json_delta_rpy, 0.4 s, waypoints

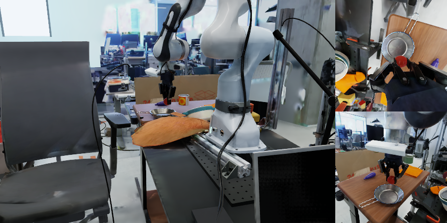R 472 141 77, 0 -1 -100, 96 29 0, 37. Camera -837 414 414, 94 -20 -28, -21 -98 0

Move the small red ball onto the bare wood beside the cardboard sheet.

{"arm": {"position": {"x": 88.8, "y": -134.3, "z": 4.1}, "grip": 0.00}}
